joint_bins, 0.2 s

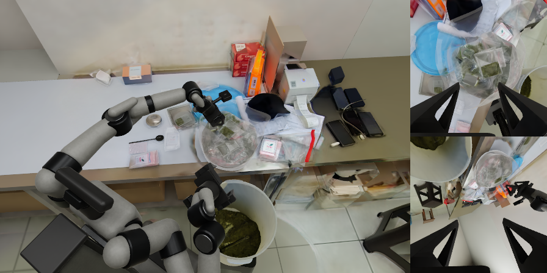R joints 41 71 125 -141 28 -40 -89, 277 -256 388, 80 -1 -61, 30 88 37, 89. L joints -89 0 -63 -44 97 61 13, 585 -56 259, 42 -23 -88, -48 -87 -1, 76. Camera -61 -409 1140, 49 32 -81, 54 -84 0

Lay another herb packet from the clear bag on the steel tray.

128 128 128 128 128 128 128 253 121 122 114 137 148 120 132 219
